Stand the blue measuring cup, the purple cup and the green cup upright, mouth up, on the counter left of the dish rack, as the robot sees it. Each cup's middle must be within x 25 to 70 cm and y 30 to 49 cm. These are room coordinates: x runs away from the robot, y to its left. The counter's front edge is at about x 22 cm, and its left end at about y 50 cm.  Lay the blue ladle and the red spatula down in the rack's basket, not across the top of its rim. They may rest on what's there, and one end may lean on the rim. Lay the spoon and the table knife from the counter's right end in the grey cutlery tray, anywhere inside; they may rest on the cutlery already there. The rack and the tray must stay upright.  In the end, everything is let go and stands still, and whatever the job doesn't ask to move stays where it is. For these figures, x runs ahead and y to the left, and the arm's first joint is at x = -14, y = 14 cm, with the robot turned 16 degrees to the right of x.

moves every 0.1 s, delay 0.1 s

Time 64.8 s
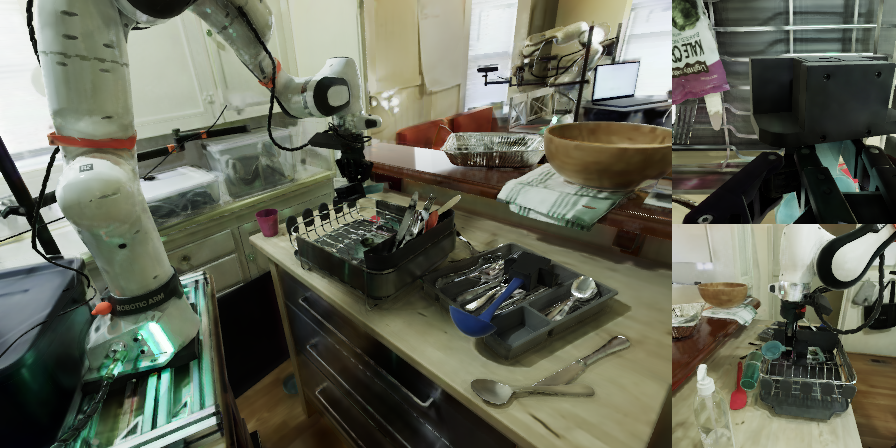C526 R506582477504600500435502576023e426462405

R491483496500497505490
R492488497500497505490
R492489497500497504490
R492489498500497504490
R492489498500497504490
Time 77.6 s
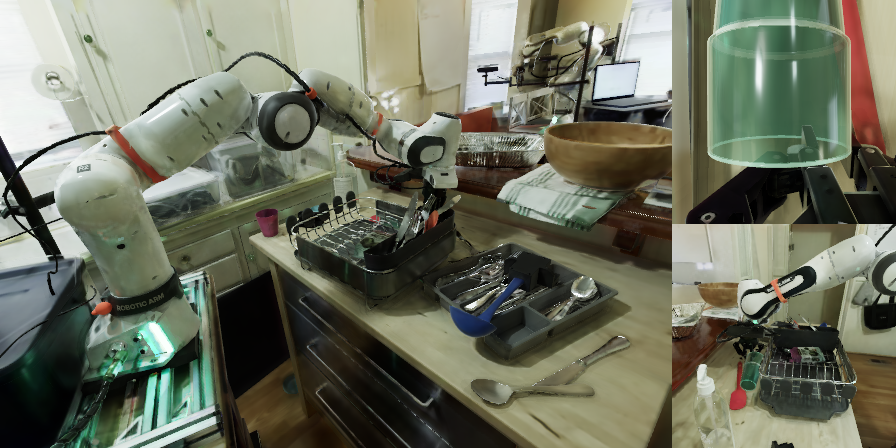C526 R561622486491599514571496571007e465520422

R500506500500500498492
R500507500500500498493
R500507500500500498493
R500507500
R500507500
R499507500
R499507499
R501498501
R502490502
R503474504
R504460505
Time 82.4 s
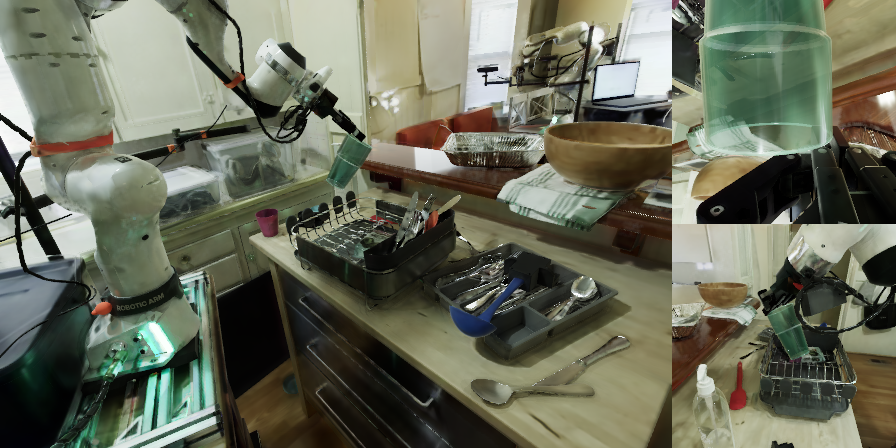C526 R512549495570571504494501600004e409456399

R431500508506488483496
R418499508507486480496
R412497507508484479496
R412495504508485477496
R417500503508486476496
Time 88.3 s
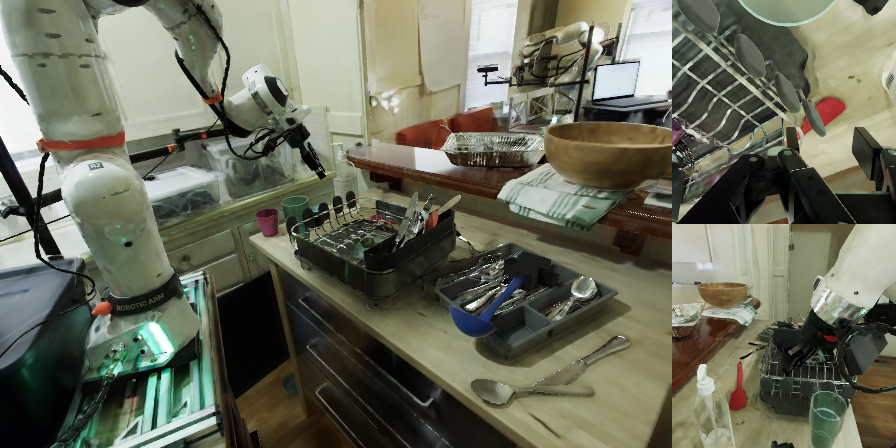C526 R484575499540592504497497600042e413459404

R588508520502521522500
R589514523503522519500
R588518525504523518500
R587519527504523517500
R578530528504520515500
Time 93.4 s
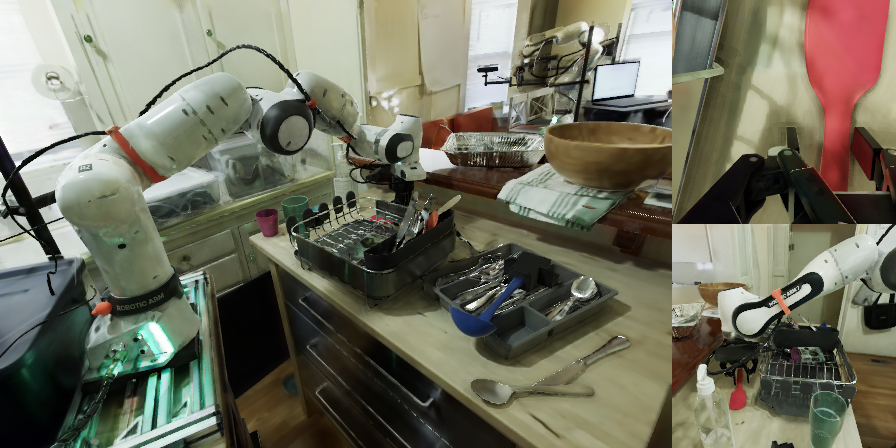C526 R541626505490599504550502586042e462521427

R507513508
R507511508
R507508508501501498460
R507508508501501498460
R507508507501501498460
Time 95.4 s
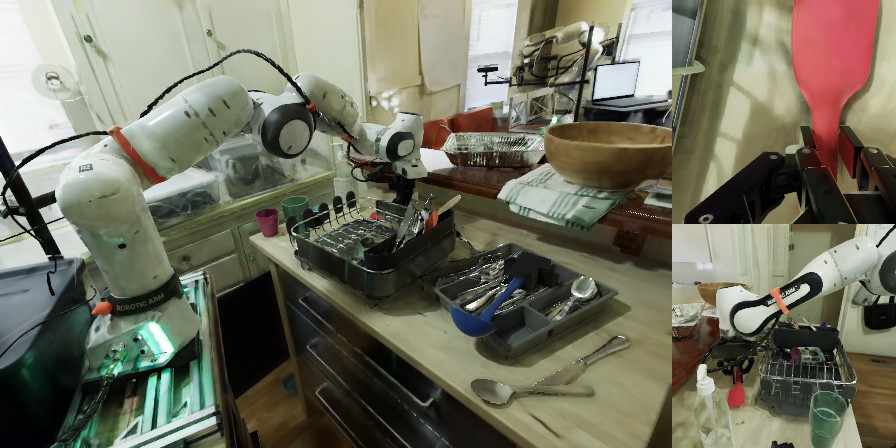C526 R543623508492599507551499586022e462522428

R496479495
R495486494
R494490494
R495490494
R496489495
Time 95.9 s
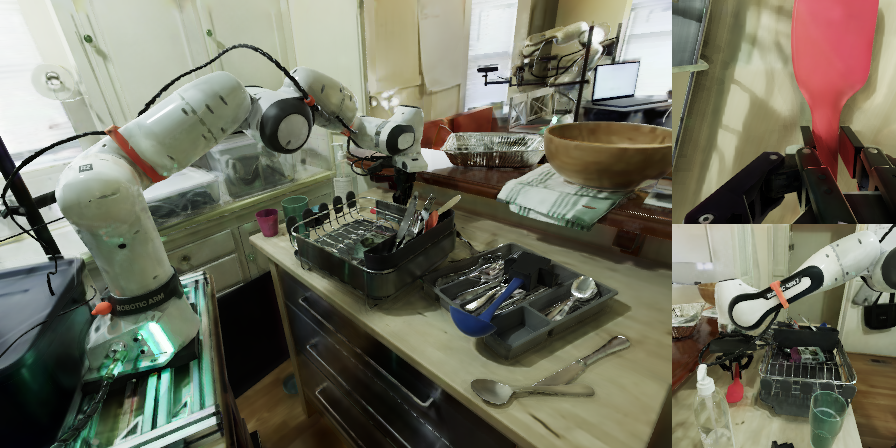C526 R543619509492599507551498586022e461519428

R497489495
R498491496
R499495496
R500499497
R501502497
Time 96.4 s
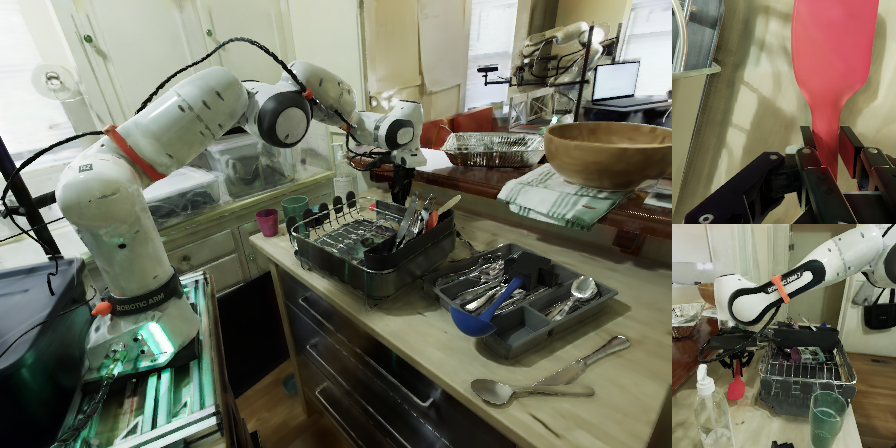C526 R542616508491599505551500586022e461517427

R501503499
R501502500
R501501502
R502500503
R502500503
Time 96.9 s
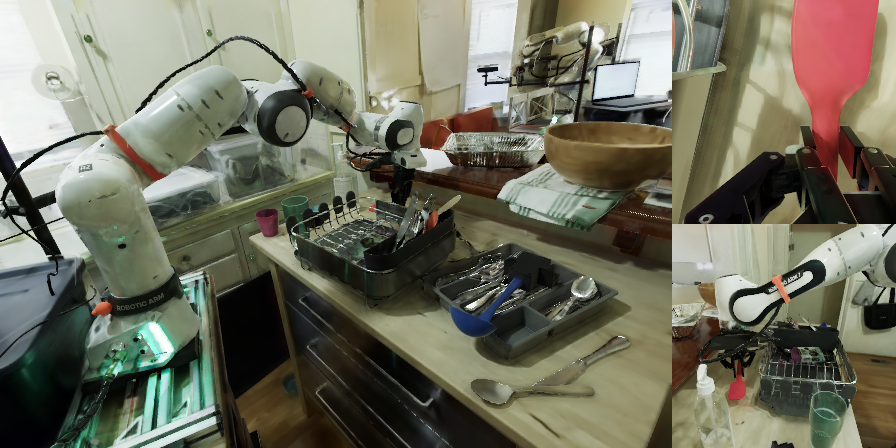C526 R542616507491599505551501586022e461516427

R502500503
R502500503
R502500503
R502500503
R502500503
R502500502
R502501502
R501502501
R501502501
R501502501
R500494500
R498486499500499500490
R495467497
R491449495500497500490
R484430490499496500490
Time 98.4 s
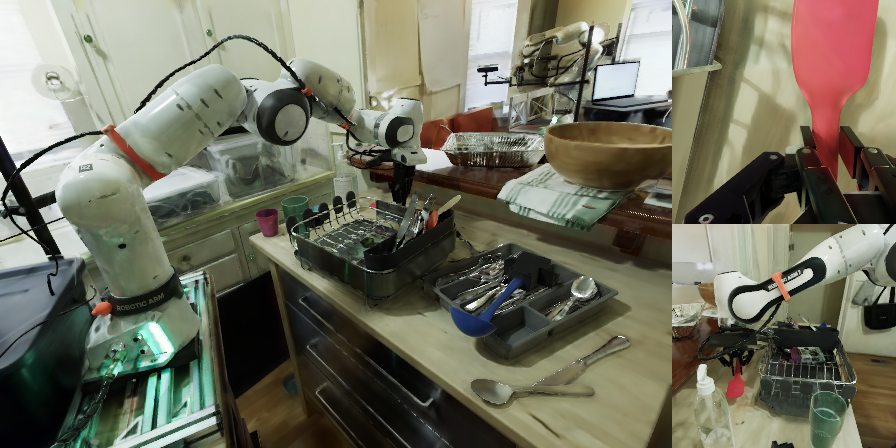C526 R543612508492600506552499586022e460514427

R475418483498494501490
R463423471497490501490
R455434460497485501490
R442459442496476500490
R433480428496470498490
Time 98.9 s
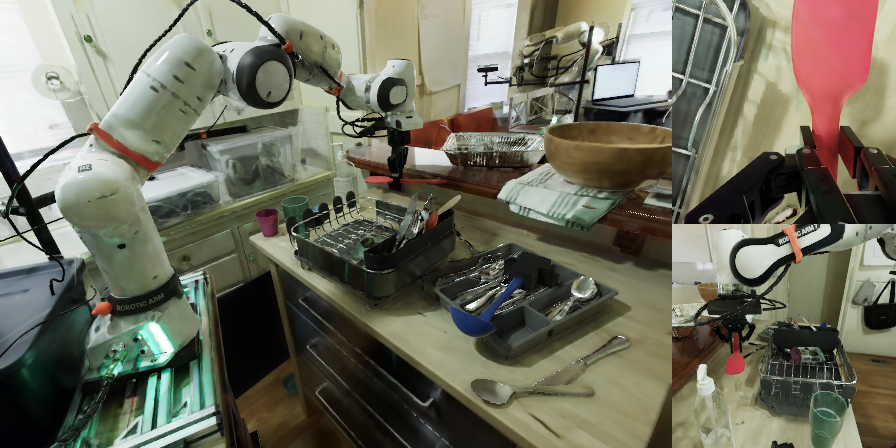C526 R538585504495600506542497590022e453493420

R427496419496465496490
R420505412496463495490
R412513406494462494490
R407519403493461494490
R410528408493465495490
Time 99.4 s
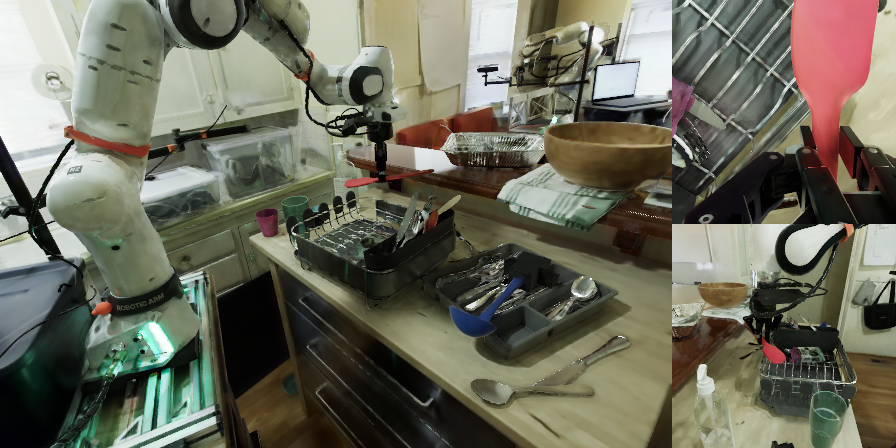C526 R523580486501600506508494600022e440472408

R418532416494469495490
R437537435497477495490
R453541452498484496490
R467540467499489497490
R477538477499492498490
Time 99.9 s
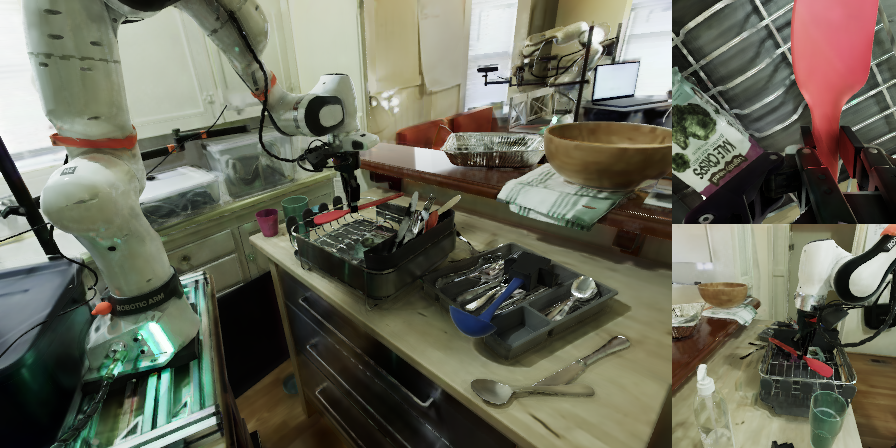C526 R501594464504600502481499598022e425461399

R485531484499493498490
R491526488499494498490
R495522492499495499490
R496520494499496499490
R496514495499497499490
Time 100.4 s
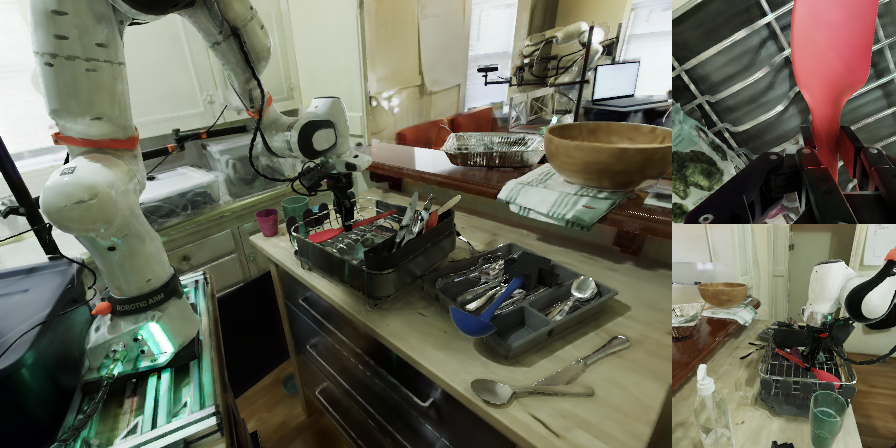C526 R496605460504600502477499597022e428462400

R496509496499497499490
R496504497498497498516
R497502497498497498516
R497501498499498498516
R496501498499498499510
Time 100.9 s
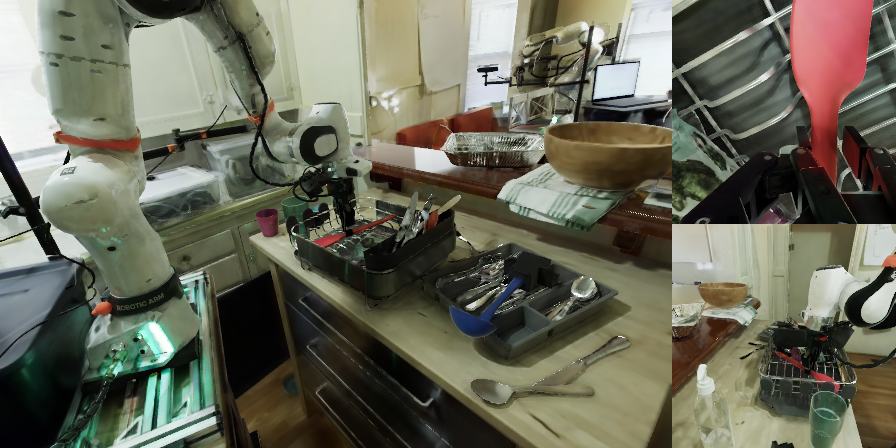C526 R496607459505600502476499597032e430463400

R496501498
R496501498
R497500498
R498499499
R499499499
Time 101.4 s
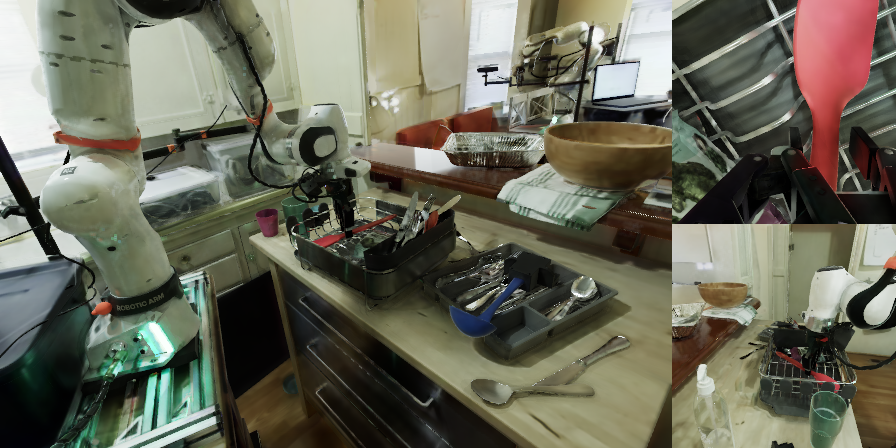C526 R496608459505600501475500597038e430463400

R499498500
R499498500
R499498500
R499498500
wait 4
R500492499
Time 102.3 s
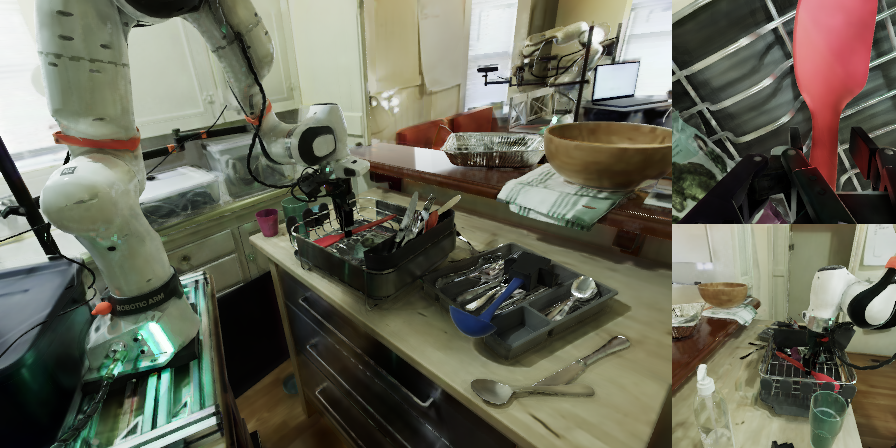C526 R495607459505600501475500597038e429462400

R500484499
R501465498
R501450496
R509436488499496500507
R517429481500493500507
R530427471500489499515
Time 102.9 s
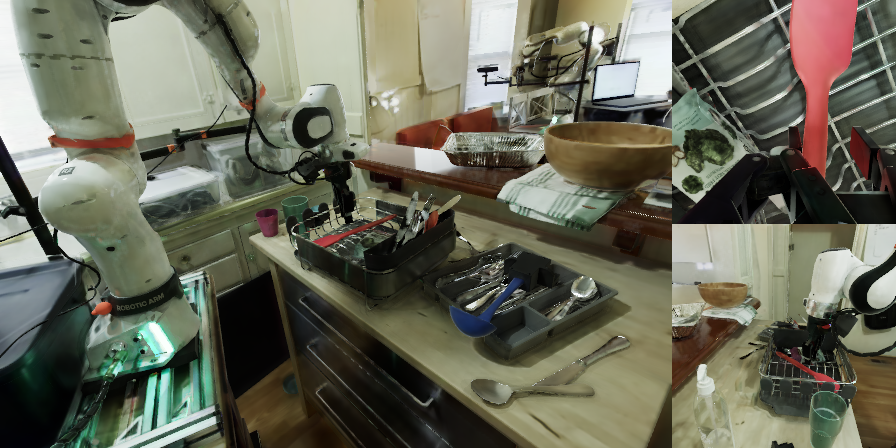C526 R498591458508600502475500597045e419458396

R538430465501487499510
R547436460501486499518
R552443458502485499510
R559454457502484500515
R563463457502484501506
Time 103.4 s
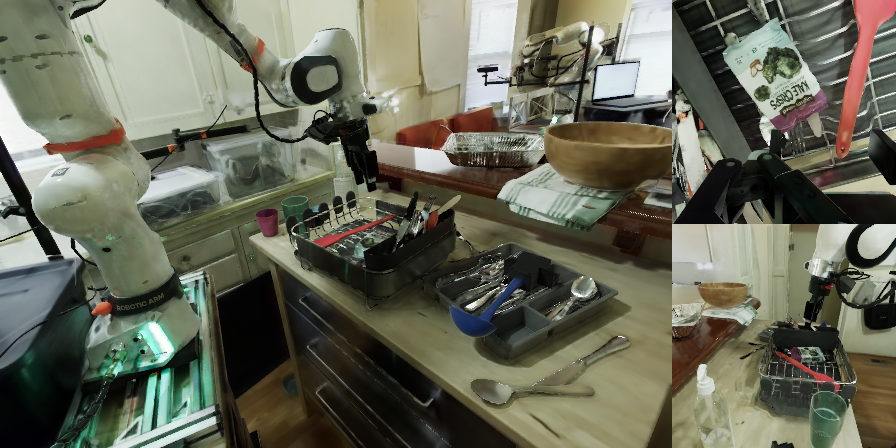C526 R513569444514599504463502593064e409455391

R568475457502484503505
R573485458502484503500
R578497459502485504500
R582505460501485505500
R584515460501486505500
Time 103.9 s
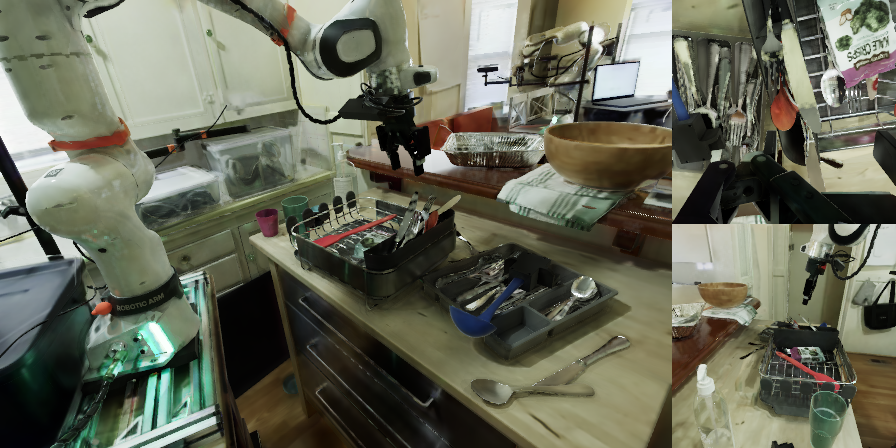C526 R536558425516599506449503586069e417457388

R585522461502486505500
R583534462502488505500
R580544463502489504500
R574558467502491504500
R568567470502493504500
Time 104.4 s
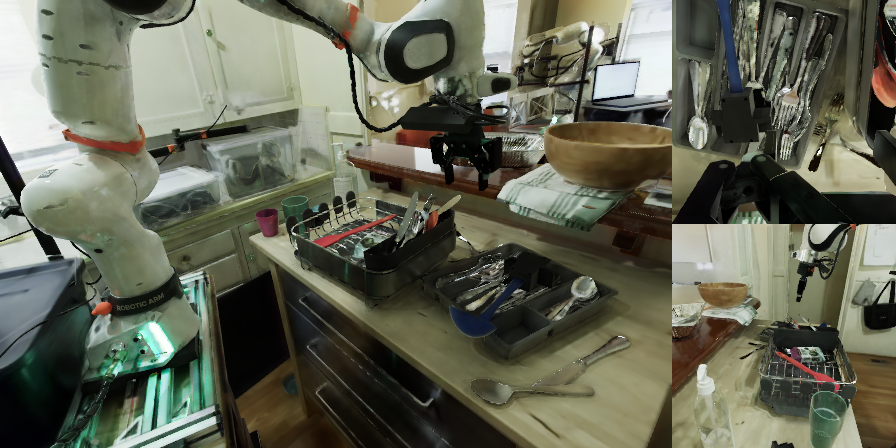C526 R564566406514599506439503579069e441468386

R561571475502494503500
R556571478502495502500
R549562482502496501500
R545554484502496500500
R537541488502496500500
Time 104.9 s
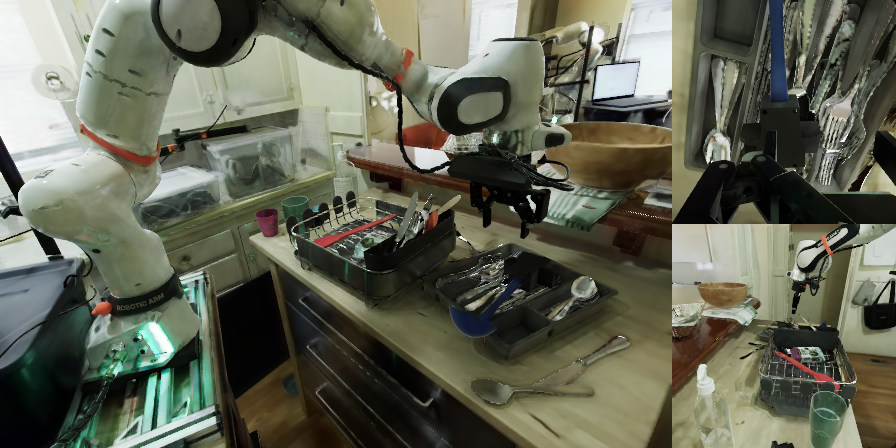C526 R578587398510599507438501578069e458482383

R530532491502496499500
R522521495502497499500
R516514497501497500500
R512510499501497500500
R509509499501496500500
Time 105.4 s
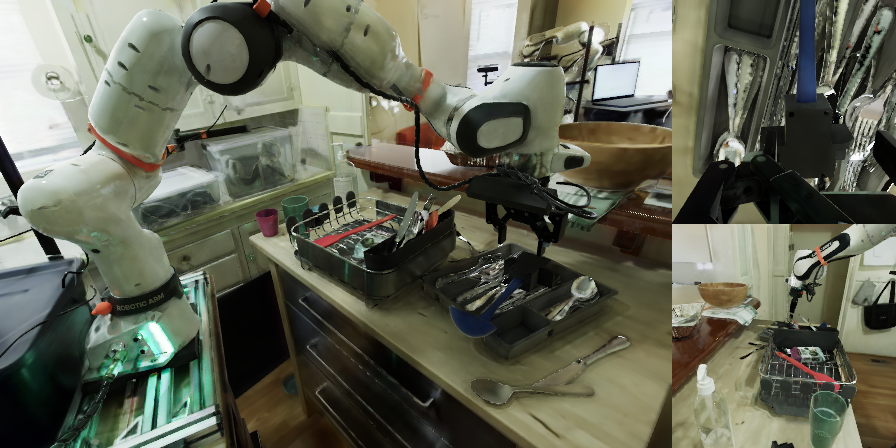C526 R585594395511599508438501578069e464491382

R507510499501496501500
R506511499501496501500
R505511499501497501500
R503509499
R501504500
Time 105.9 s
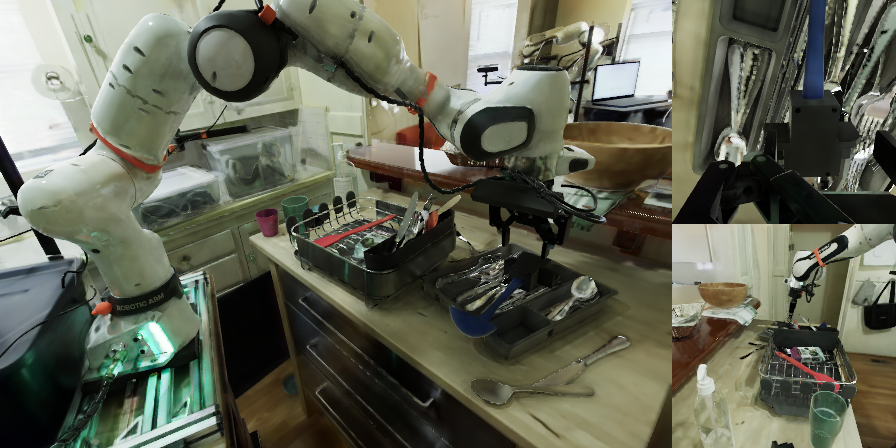C526 R587597395511599509436500577069e466493382

hold
R499497501
R499496501
R498498500
R497499499
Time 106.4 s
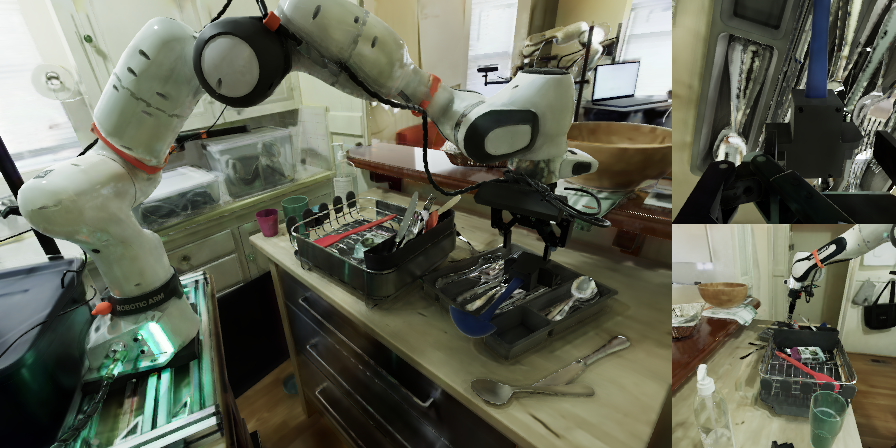C526 R587597395510599509435500576069e467495382

R497500499
R497500499
R497500500
R497500500
R497500500
R497500500
R497499500
R498499500
R499498500
R499498500
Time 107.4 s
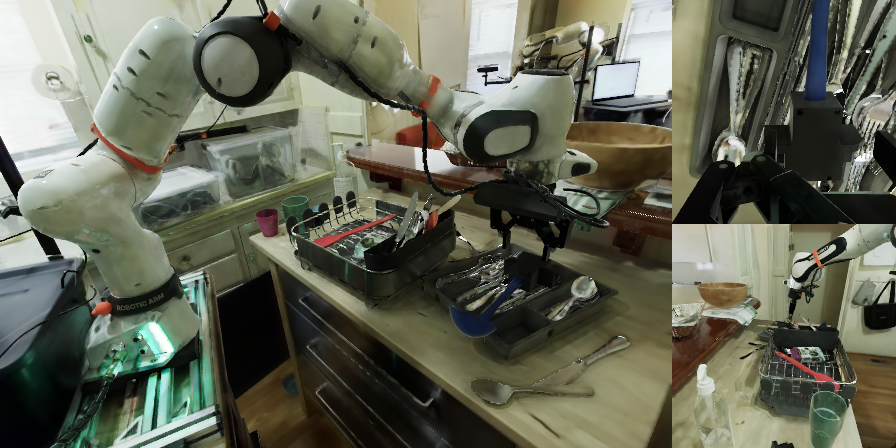C526 R587597395510599509435500576069e466494382

hold
hold
hold
hold
hold
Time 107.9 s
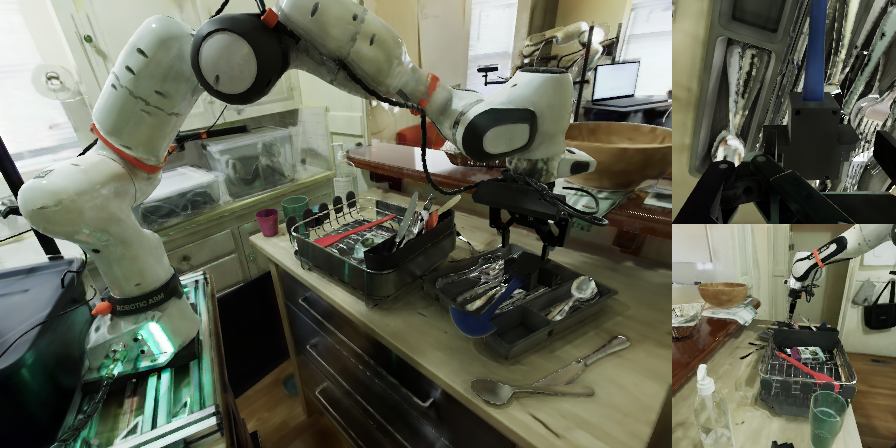C526 R586596395510599509435500576069e466494382

hold
R503507501
R504513501
R506523503
R510532504
R512537505
R513539505
R514533504
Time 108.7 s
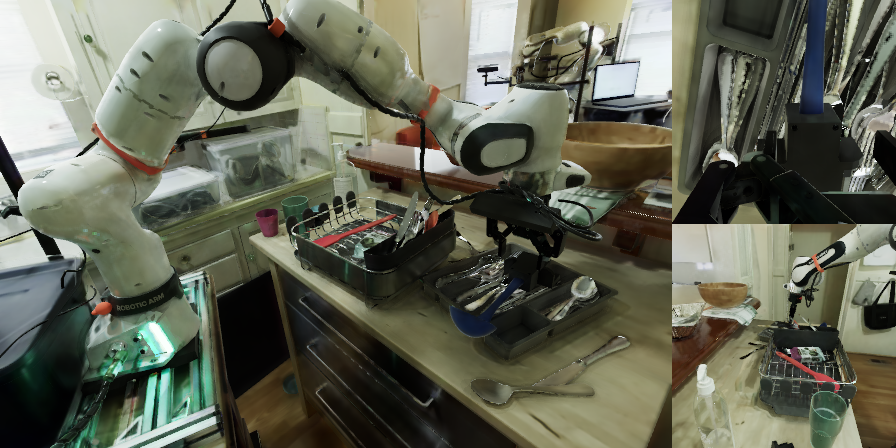C526 R585605396509599509435499576069e468497383

R515526503
R515516502
R515509502
R514505502500499498460
R514504502500499498460
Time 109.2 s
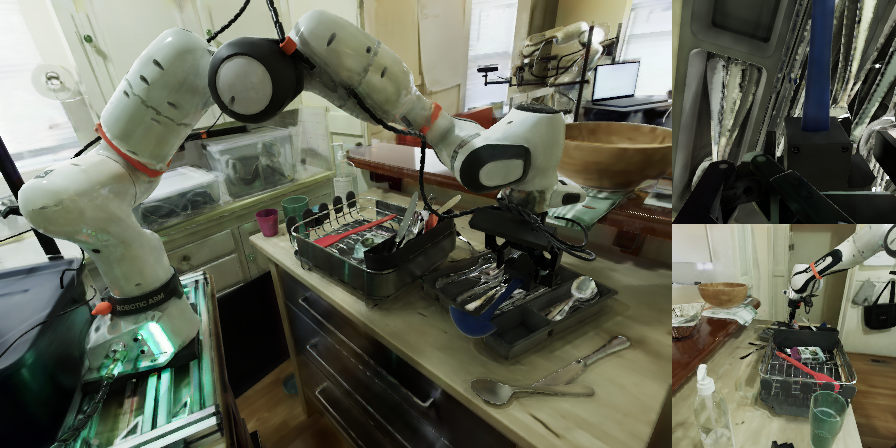C526 R586610396509599509435498576068e469500383

R513504502500499498460
R512505502500499498460
R510506501500499499460
R508505501500499499460
R505504500500499499460
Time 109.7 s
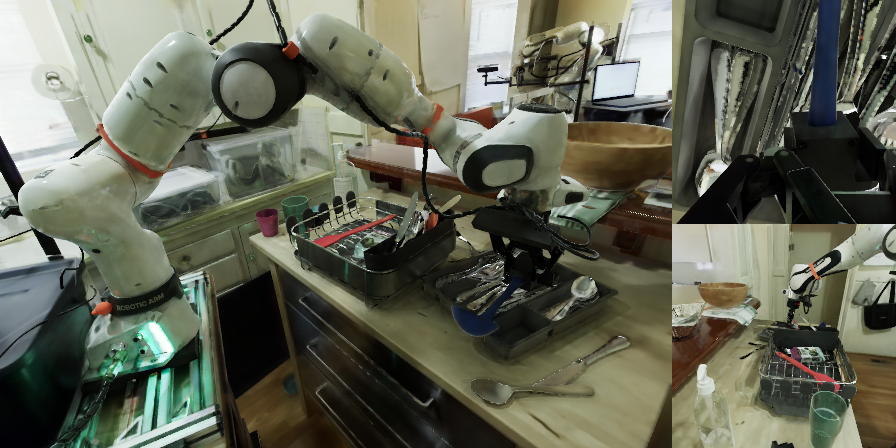C526 R589611397510599510435499576046e470502383

R502503499500499500460
R500503499
R498502499
R498502499
R498502499
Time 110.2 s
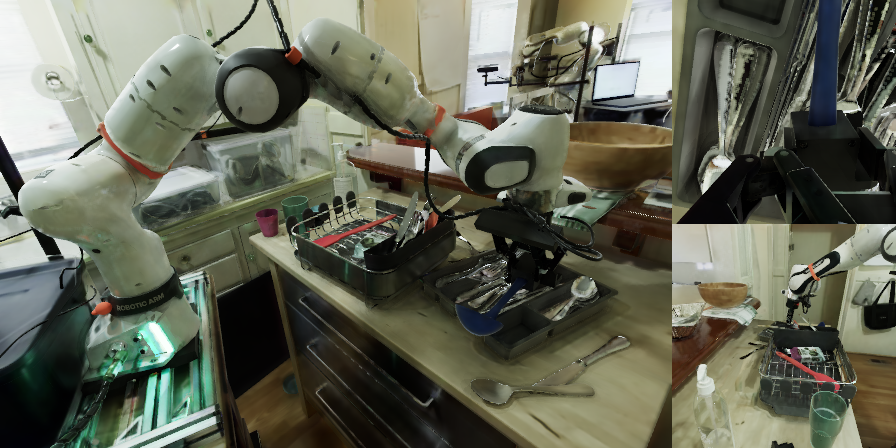C526 R590611397511599510435500576046e471503383

R498494499
R498487499
R498474499
R498462499
R497458499
R497458499
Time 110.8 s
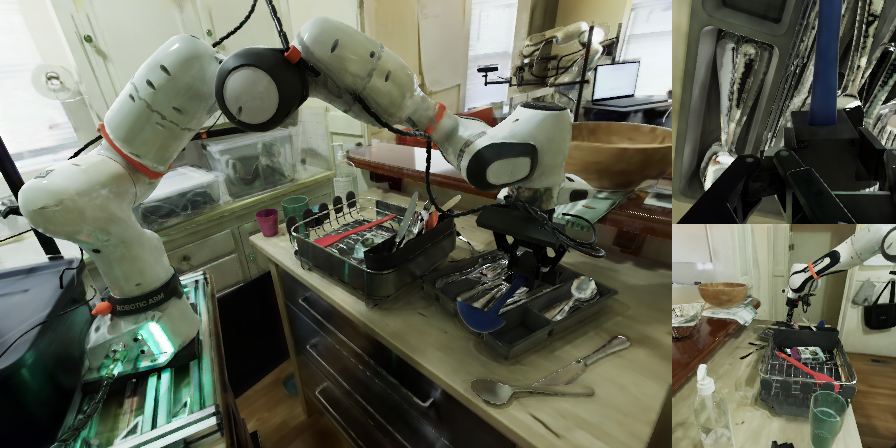C526 R591607397511599510435500576046e471503383

R492467499
R490477499
R489484499
R488487499
R489487499
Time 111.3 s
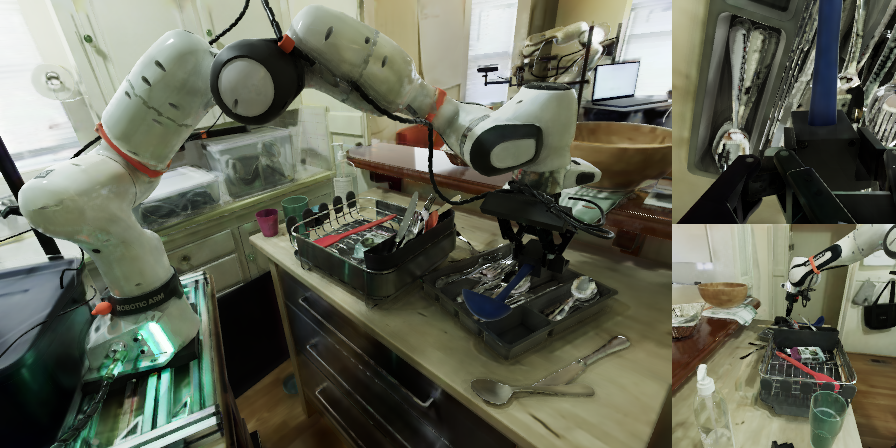C526 R592602397512599510435501576046e470500383

R489487499
R490488499
R491490499
R492494499
R494499499
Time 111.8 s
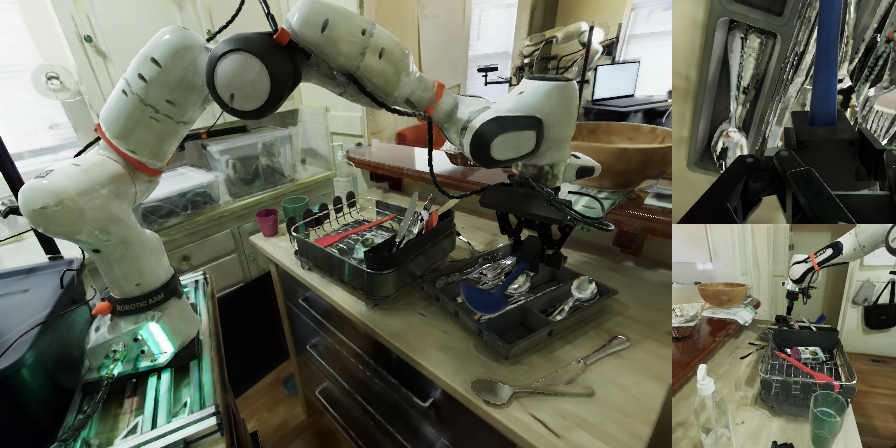C526 R590598397510599510435500576046e469499383

R497502500
R499503500
R501502500
R503501500
R504500500
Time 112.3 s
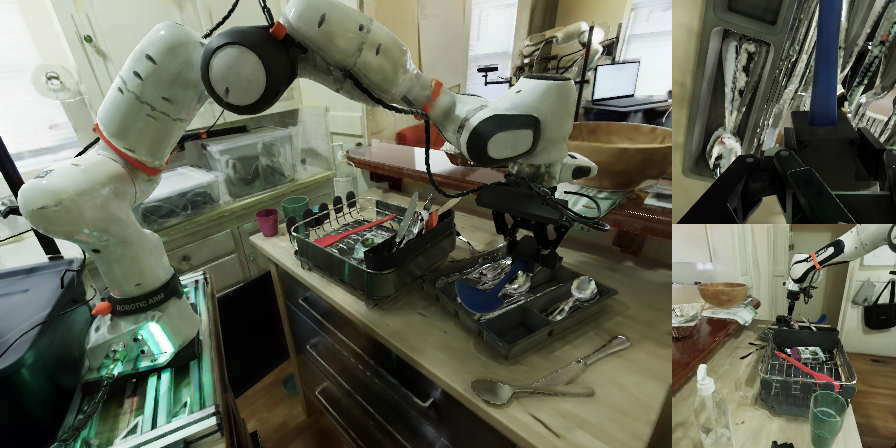C526 R588599397509599510434499575046e468497383

R504499500
R504499500
R504499500
R504500500
R504500500
R503500500
R503500500
R502501500
hold
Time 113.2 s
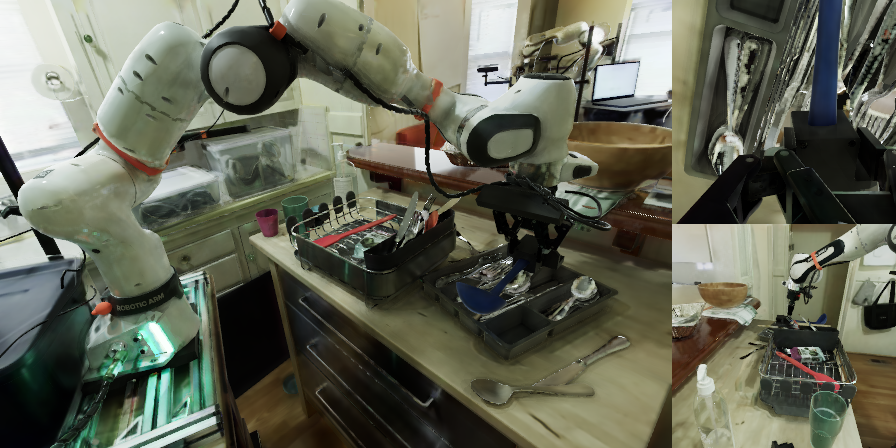C526 R589598397510599510434499575046e467496383

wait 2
R499493499
R497485498499499500490
R492465496499498501490
R485447494499496501490
R475427494499495503490
R465415494498493504490
R452415504497492505490
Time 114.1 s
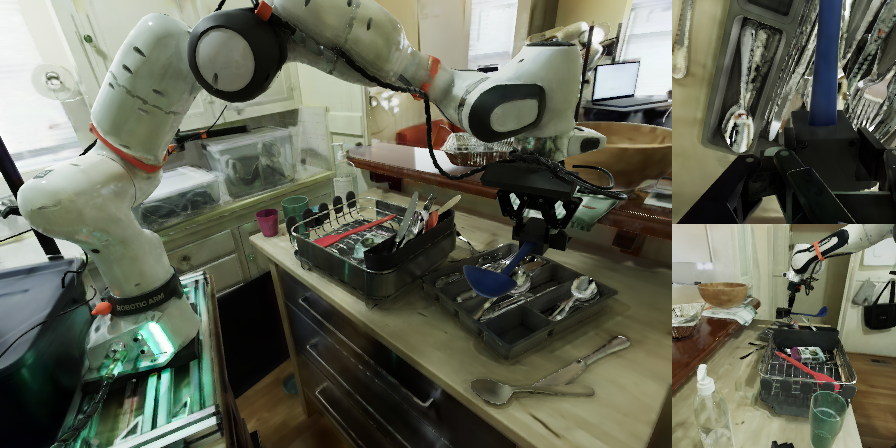C526 R589584395512599509432502573046e464491382

R441421514497490506490
R430441532496489506490
R423459545496488506490
R419480555495488506490
R418495560495488506490
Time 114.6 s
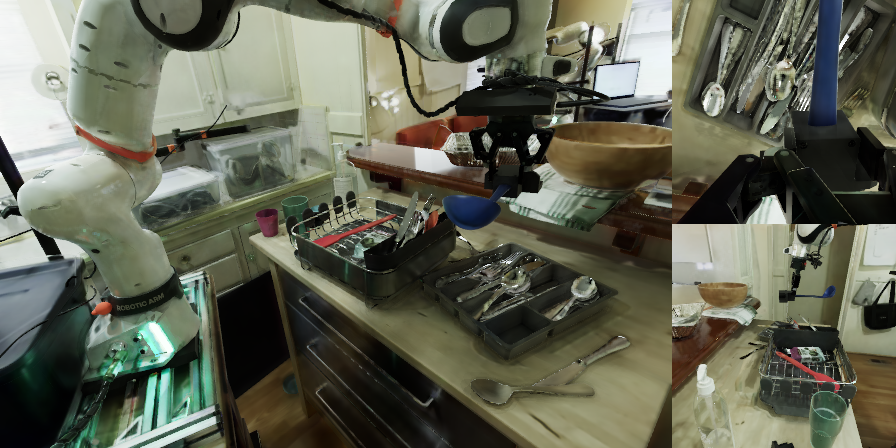C526 R574557405509599508422502563046e451475384

R419503560495489505490
R421506559495490504490
R425505558495492503490
R428504557495493501490
R430503557495493501490
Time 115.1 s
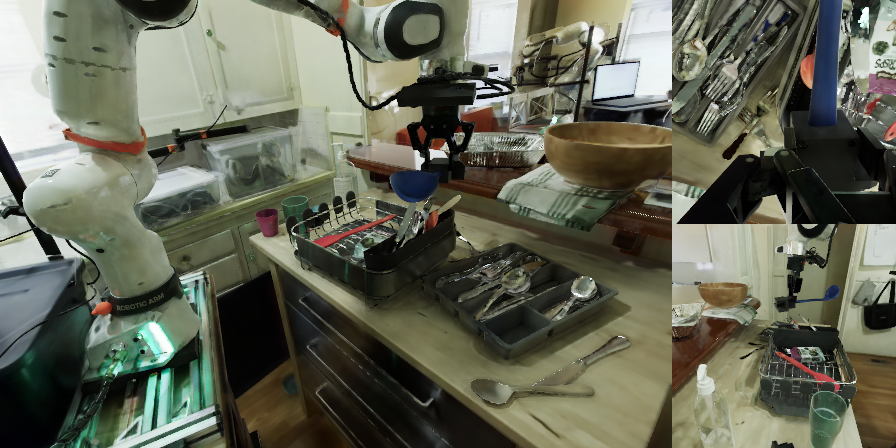C526 R549558432501600504412499547046e437465391

R432503557496493500490
R433504557496493500490
R435506556496494500490
R439516553496494500490
R443525550496495500490
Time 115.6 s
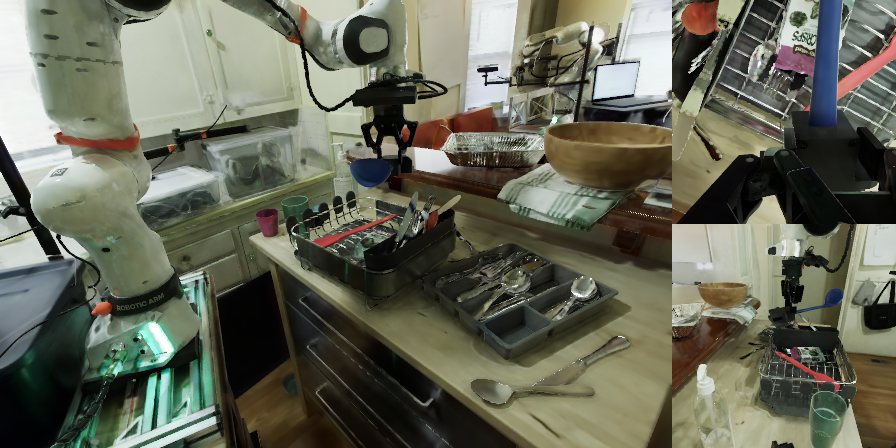C526 R523560461499600500405499533046e428462397

R453545540497497500490
R461561532497498500490
R476573519
R486580510
R494573504499504500490
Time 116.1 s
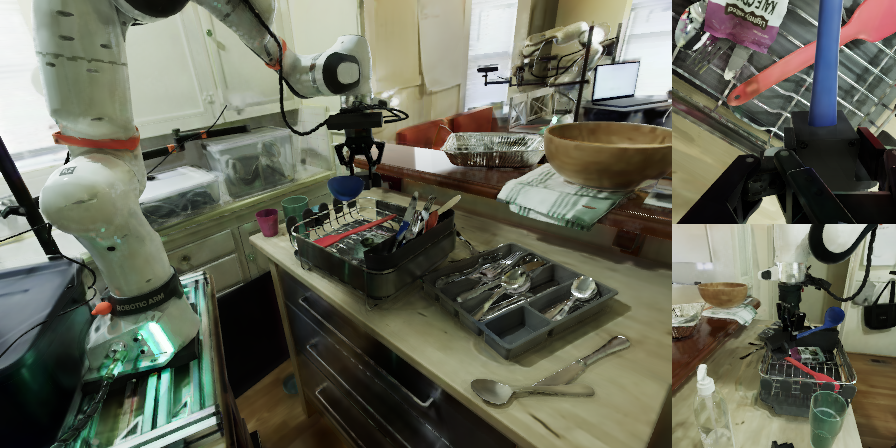C526 R509576474499600497403500525046e429463401

R497563501500504500490
R499547500500504500490
R497536501500504500490
R497528501499504500490
R498524499499505499490
